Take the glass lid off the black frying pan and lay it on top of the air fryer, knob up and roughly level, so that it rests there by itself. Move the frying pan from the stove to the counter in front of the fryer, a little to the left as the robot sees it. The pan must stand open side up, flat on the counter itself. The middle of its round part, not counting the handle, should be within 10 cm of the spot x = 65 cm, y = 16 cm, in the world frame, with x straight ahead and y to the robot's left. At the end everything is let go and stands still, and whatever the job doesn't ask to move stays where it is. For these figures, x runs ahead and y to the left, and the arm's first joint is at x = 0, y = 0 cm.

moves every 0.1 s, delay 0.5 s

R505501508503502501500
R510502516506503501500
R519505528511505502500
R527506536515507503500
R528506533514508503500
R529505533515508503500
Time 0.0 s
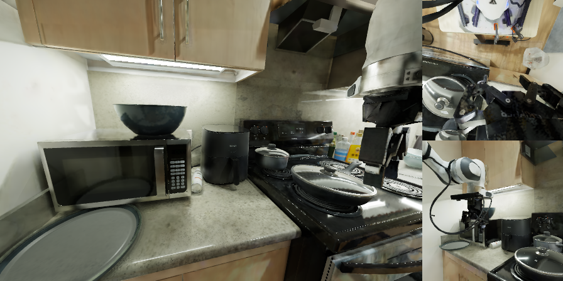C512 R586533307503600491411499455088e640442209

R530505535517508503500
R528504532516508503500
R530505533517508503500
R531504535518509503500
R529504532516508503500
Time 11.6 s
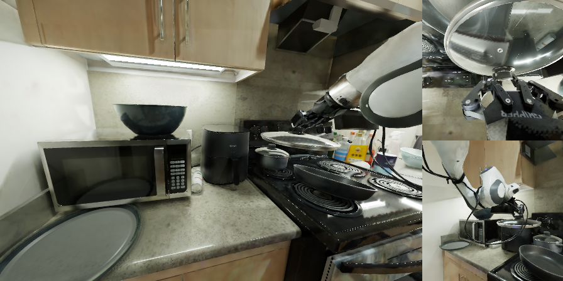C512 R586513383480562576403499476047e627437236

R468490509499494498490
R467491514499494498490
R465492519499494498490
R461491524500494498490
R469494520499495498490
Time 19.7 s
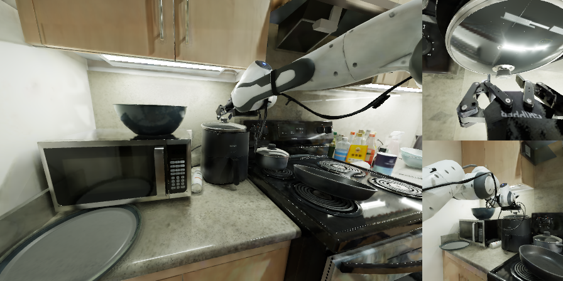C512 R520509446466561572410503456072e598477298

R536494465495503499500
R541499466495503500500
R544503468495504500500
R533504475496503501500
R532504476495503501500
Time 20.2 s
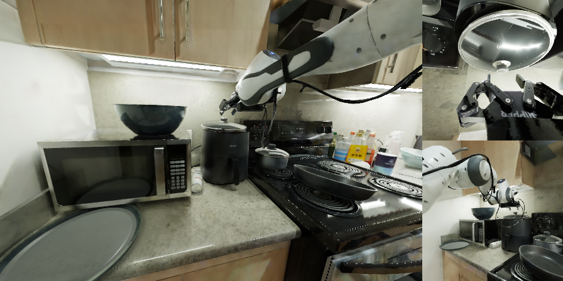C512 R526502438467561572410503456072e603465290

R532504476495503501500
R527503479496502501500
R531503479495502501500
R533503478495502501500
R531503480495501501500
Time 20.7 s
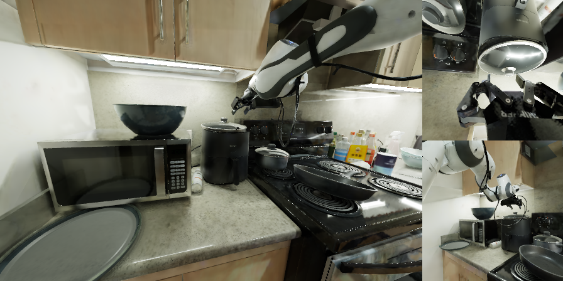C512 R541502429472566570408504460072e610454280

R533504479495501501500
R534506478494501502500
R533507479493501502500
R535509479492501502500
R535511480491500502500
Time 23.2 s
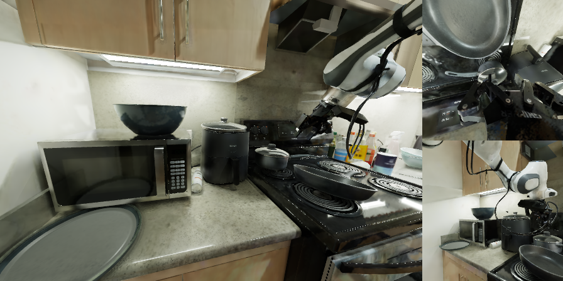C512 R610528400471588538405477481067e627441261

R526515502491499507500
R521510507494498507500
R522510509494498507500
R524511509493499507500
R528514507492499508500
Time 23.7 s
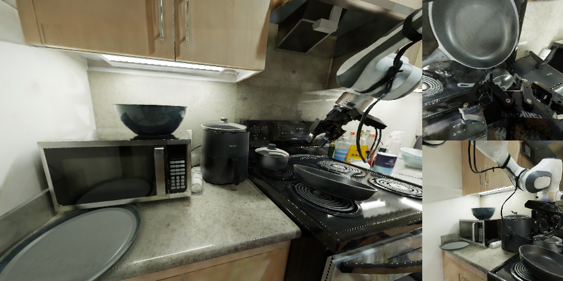C512 R622534394468590529405471487062e630442262

R522510511494499507500
R524511511494499507494
R525511511493499507494
R529514509492499508500
R523510512495498507500
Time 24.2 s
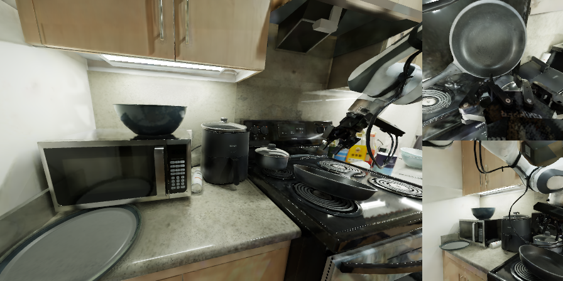C512 R635541389464591519407464494062e633443266

R526512512495498507500
R527513511494499507500
R531515509492499508500
R525511512494499506500
R526512513495498506500
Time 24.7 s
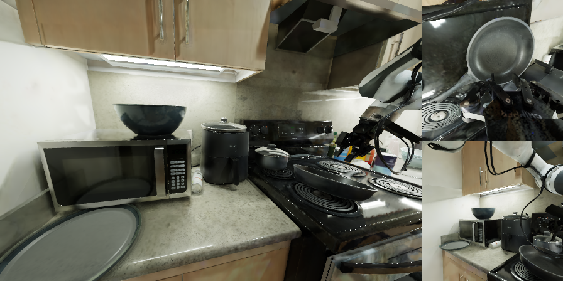C512 R647547385459591510409459501055e637446271

R524512513495498506500
R524512512495498506500
R523511512496498505500
R519509513497498504500
R515507513498497504495
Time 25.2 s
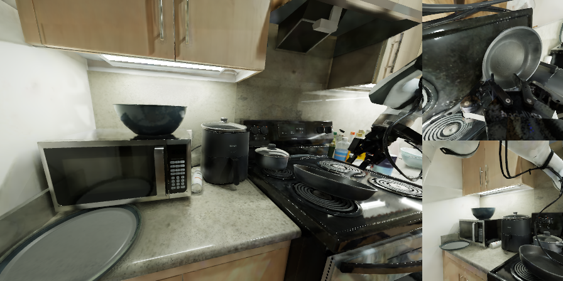C512 R658553381454589502411454507055e642451278

R511505514498497504495
R510503514499497503500
R509503514499497503500
R509503513499497503500
R508503512499497503500
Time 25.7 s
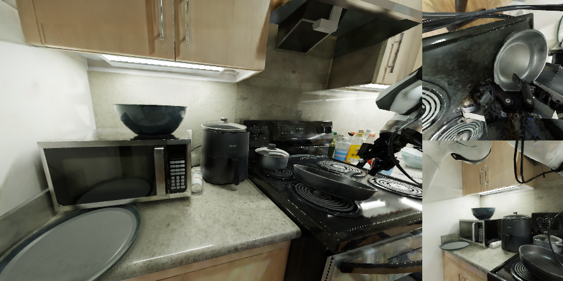C512 R667558379451587497413451512054e647455283

R508504512499497502500
R506502513500497502500
R504501514500497502500
R502500514501497502500
R501499514501497501500
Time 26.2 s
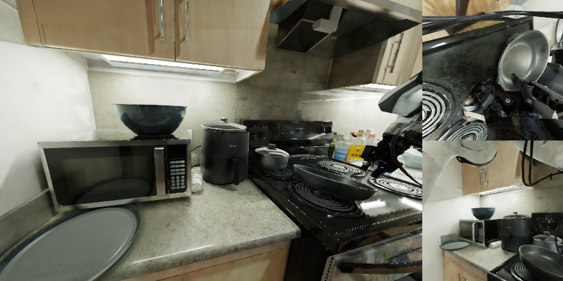C512 R670559379449586494415450514050e649458285

R500499513501497501500
R500499513501497501500
R501499513501497501500
R501497513502497501500
R501496511
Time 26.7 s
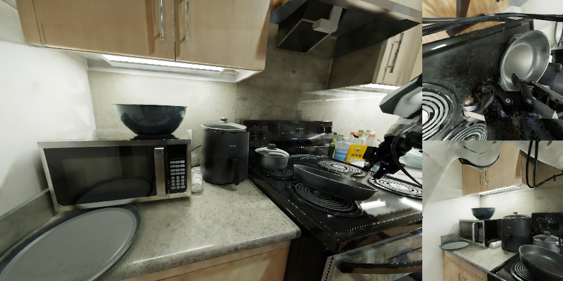C512 R672560379448585493415450515050e650460287

R501494508
R501495504
R500496501
R500498499
R499500498
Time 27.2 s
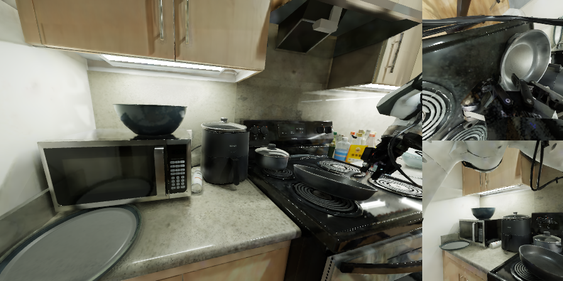C512 R671561381448585492415449513050e651462289

R498500498
R498500498
R498500498
R498500498
R498500498
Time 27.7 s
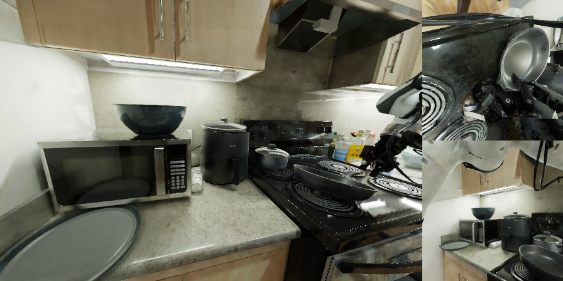C512 R672560382448585492415449512050e652463289

R498500498
R498500499
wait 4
R493505496
R487513492501501499500
R482522492
R480527492
R479529494
R481529496
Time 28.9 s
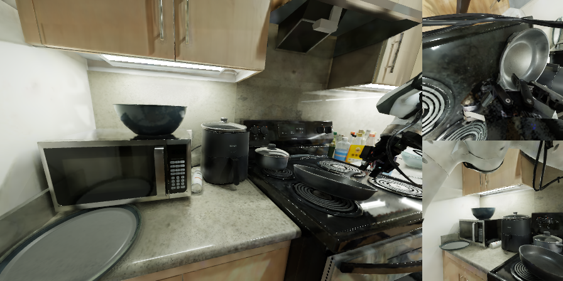C512 R671560382447584492416448512050e651462289

R484527497
R486524498
R491517500
R495511502
R499506503501501499460
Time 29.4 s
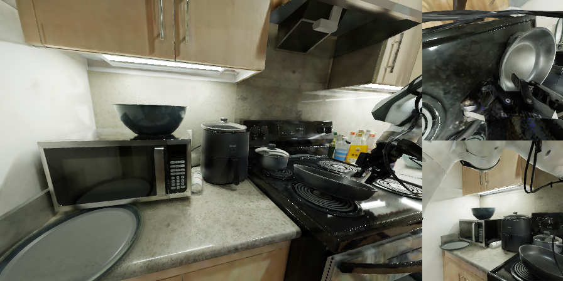C512 R664569379447584493416448512050e649461288

R501503504501501499460
R502502504501500499460
R503502504501500499462
R503502504501500499470
R502502503501500499480
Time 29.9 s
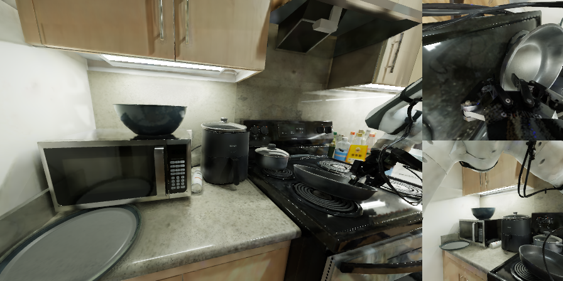C512 R660575378447584493416448513048e648461289

R501502502500500499489
R500500501500500500493
R499499501500500500494
R499499501500500500494
hold
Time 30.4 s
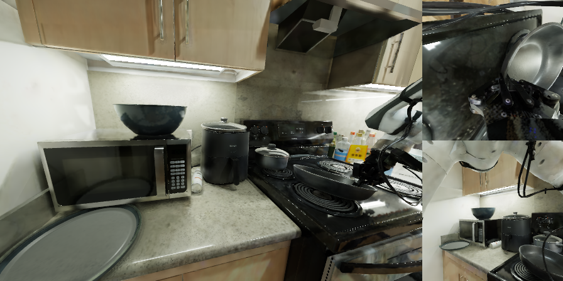C512 R660576378447585494415448513006e648461289

hold
hold
hold
R499490499500503501494
R500480498500506501494
R499463493500511501494
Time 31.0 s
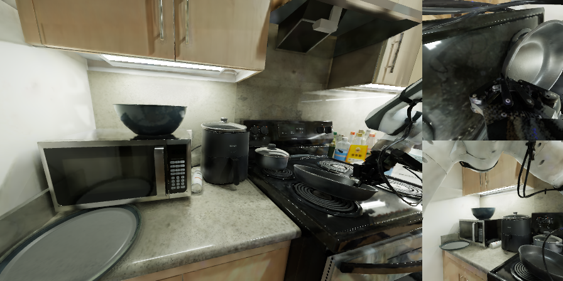C512 R661576378448585494415449513006e648461289

R498447489500516501494
R496439486501517501494
R494437484501516500494
R494452486501512500494
R494468489501508501494
R496482493501505501494
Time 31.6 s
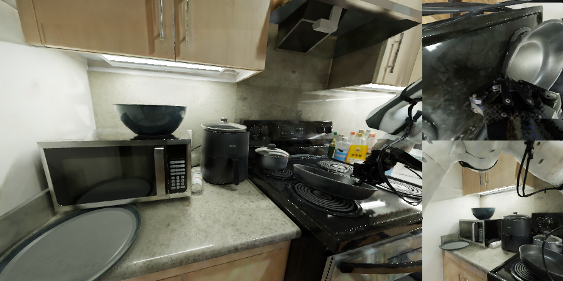C512 R661573378447585496416449518006e647458286

R498490496501504501494
R500491499501504500494
R500489500501503500494
R500488501
R500489500
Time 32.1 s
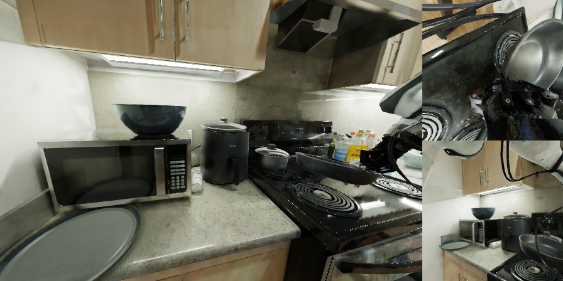C512 R660559375447585502419449527006e644451277

R500492499
R500497499
hold
R500503499
R500503500
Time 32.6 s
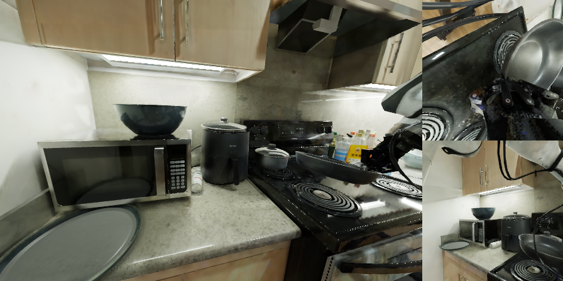C512 R660558375448585504419449529006e644450276

R501502501
R501501502
R501501502
R501501502
R501501502
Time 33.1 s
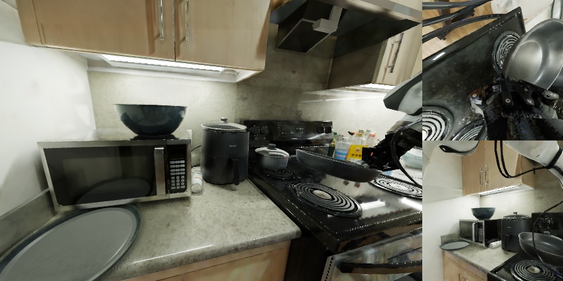C512 R659557374447585505420449530006e643449274

R501501502
R492501497500502499494
R482501492501503498494
R469501485501506496494
R458499478501507494494
R453496473502507493494
R450493469502508493494
R452493467502508493494
R454493465503509492494
R467494472503506494494
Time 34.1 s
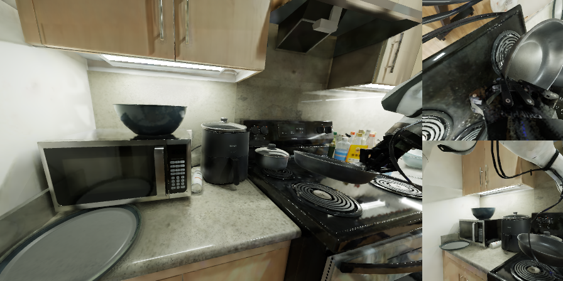C512 R654559373450586507420451533006e641447271

R468494473503506494494
R467495474502507494494
R462496474503508493494
R470495479503506494494
R467495479503505494494
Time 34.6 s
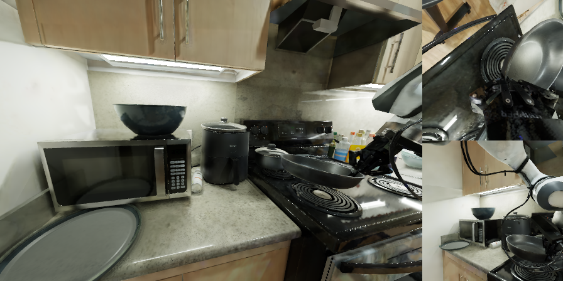C512 R637559365457589511419456539006e634441259

R466494479503506494494
R462495479503507494494
R471494483503505495494
R469495484503505495494
R468495485504505496494
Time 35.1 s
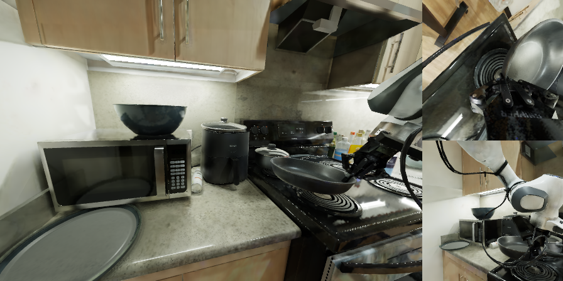C512 R624559358462591515420460545006e630438249

R462496486504506496494
R470495489504504496494
R467495489504504497494
R466496490504505498494
R461496490504506498494
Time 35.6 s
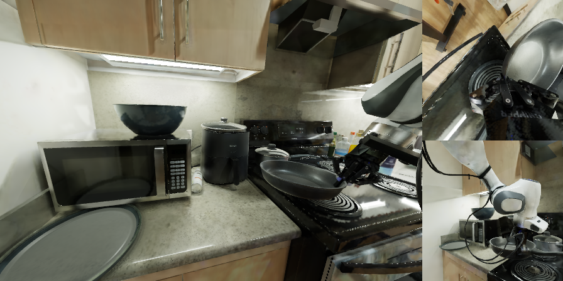C512 R611560352467593517422463551006e627437241

R469495493504504498494
R467495493504504498494
R465495493504505499494
R460496492505506499494
R469495495505504499494
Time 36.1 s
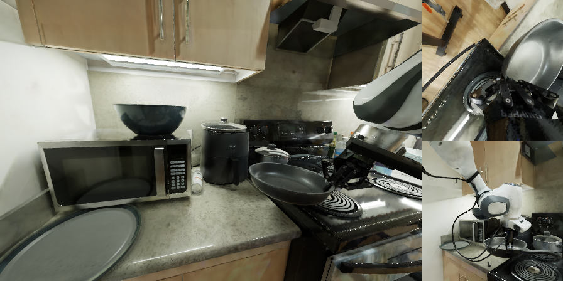C512 R597562347470594518425465555006e624437238

R467496494505504499494
R465497495505504499494
R459498495505505499494
R466498497504504499494
R464500497504503499494
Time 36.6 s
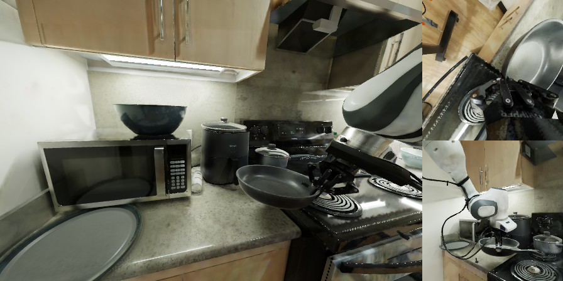C512 R583564342471594519428466560006e622437237

R463501498504504498494
R458502498505504498494
R465500501505503499494
R464506504505502499494
R463512507504502500494
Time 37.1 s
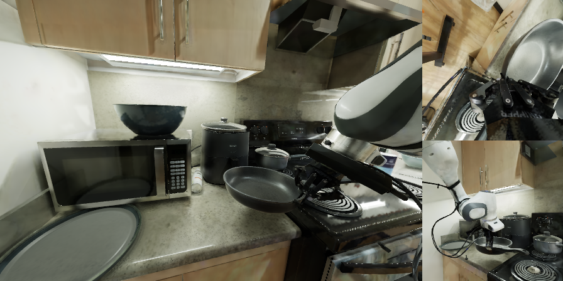C512 R571565338472594521431465564006e619437236

R457517508504502500494
R465513509504501501494
R468518512504500502494
R473520515504499502494
R474521515504499502494
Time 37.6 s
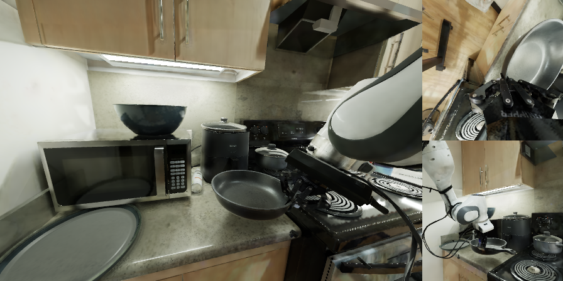C512 R559568334476594523434467567006e617438240

R475519513503499503494
R477516512503498504494
R477513509504498504494
R478509507504497503494
R479506505504497503494
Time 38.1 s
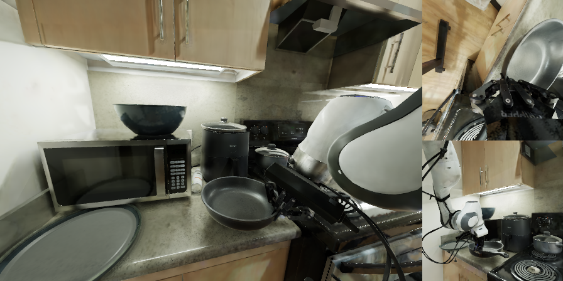C512 R551577334479595524435468569006e615440252

R481503504504497503494
R483502504504497503494
R485502504504497503494
R487504503504497503494
R487504502503497503494
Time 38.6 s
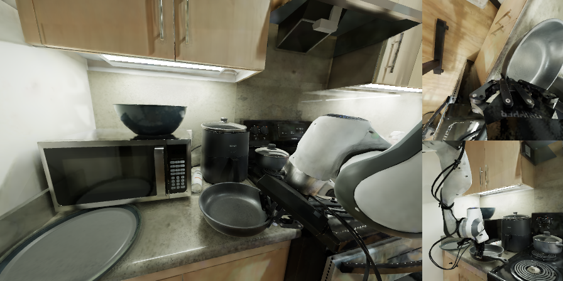C512 R549585336479595524436468570006e614443263

R488502501503497502494
R488501500502496502494
R489501499502496501494
R490501498502496502494
R490500498502496501494
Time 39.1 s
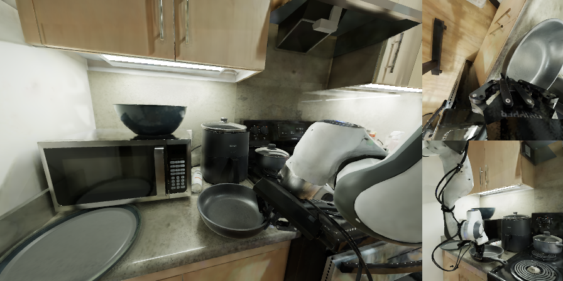C512 R547587337478594525436466569006e612445265

R491500498502497501494
R493499499
R495499500
R498498501
R500498502
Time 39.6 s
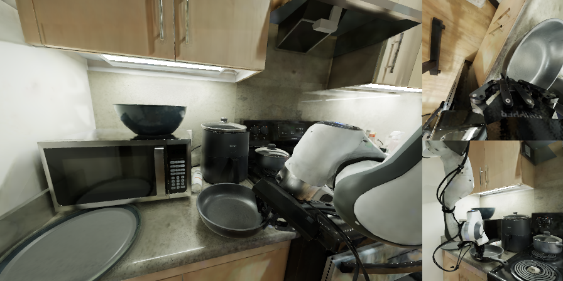C512 R546587337477594525435466568006e611445266

R501497502
R501497502
R500498501
R500498501
R500498500
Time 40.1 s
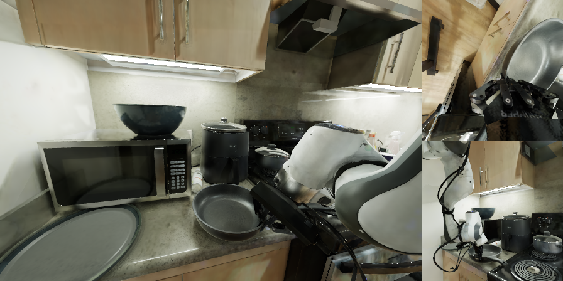C512 R544588336476594526434465567006e610446267

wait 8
R501498500500500500538
R501498500500500500538
R501499500500500500537
R504505496498500499528
R505511493497500498519
R506513493497500498511
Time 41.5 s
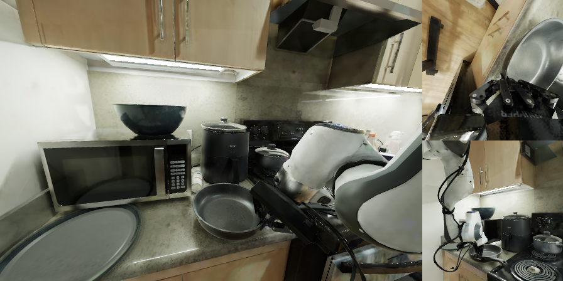C512 R544587337476593526435464567007e610446266

R506513494497500498500
R504511496
R502508498
R501505500
R499502501
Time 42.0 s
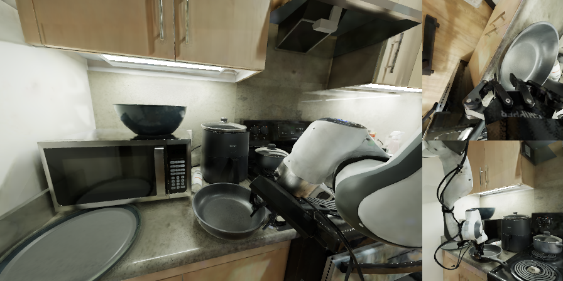C512 R543584338474592528435462566044e610445265

R499500502
R498498502
R498498502
R501489499
R505479495
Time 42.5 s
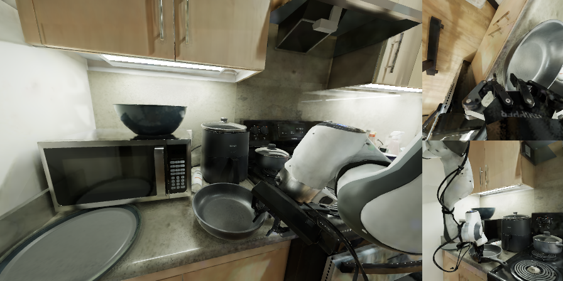C512 R545587336476593526435464567044e610445266

R509465492500500500507
R512467492501500499507
R517458488501500498505
R519449487502500497524
R518437487502500497524e502483408
R516437488503499497537
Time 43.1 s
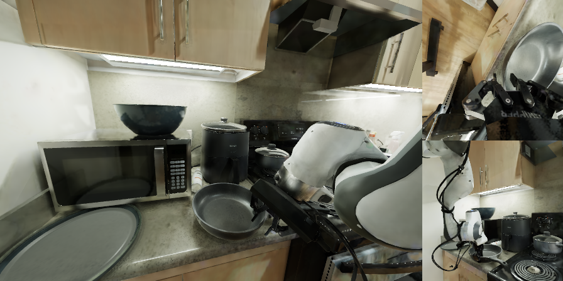C512 R543584336474593525435464567046e612444263

R514441490503500497529
R511460492503500498520
R509478493502500499512
R508491495
R507498496
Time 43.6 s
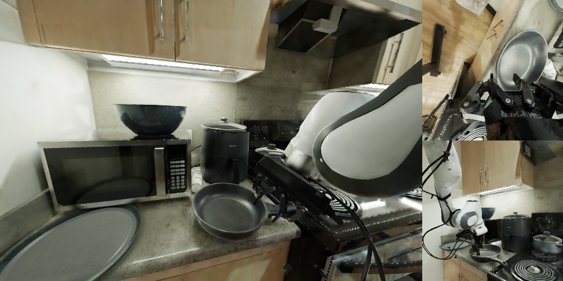C512 R546568335474593524435464568067e615439248

R506499497
R505499497
R503498497
R502498497
R501497498
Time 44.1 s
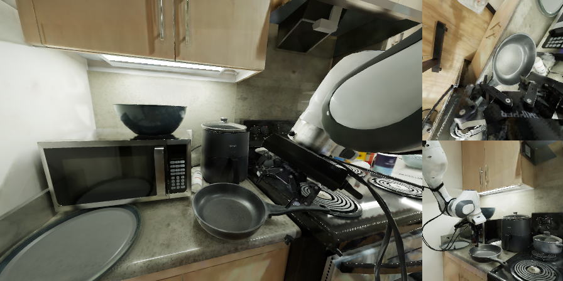C512 R547558333475593526434464566088e615438233

R501498499
hold
hold
hold
hold
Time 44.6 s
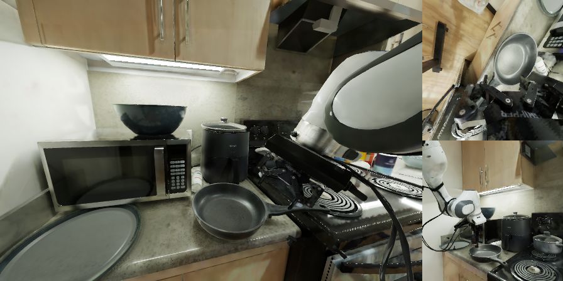C512 R548558333475593526435464566088e616438233

hold
hold
hold
hold
hold
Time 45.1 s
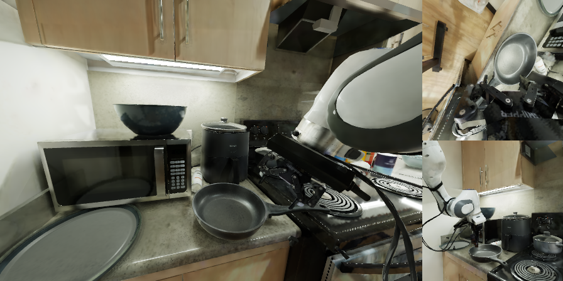C512 R548558332475593527435464566088e616438231

hold
hold
hold
hold
hold
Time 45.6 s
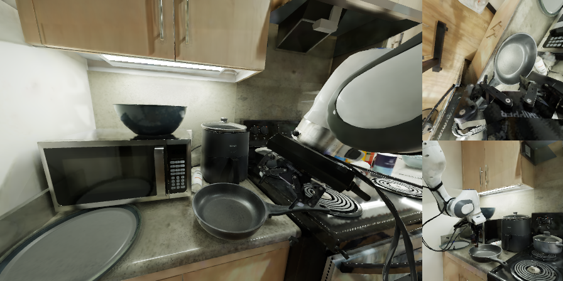C512 R548558332475593527435464566088e616438231

hold
hold
hold
hold
hold
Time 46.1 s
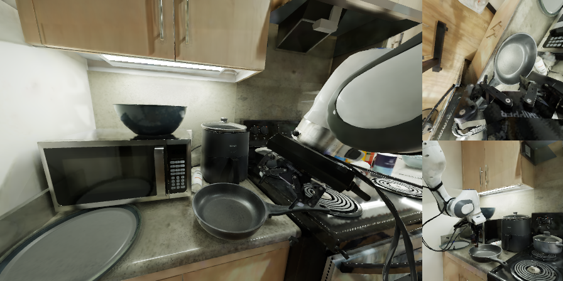C512 R548558332475593527435464566088e616438231

done
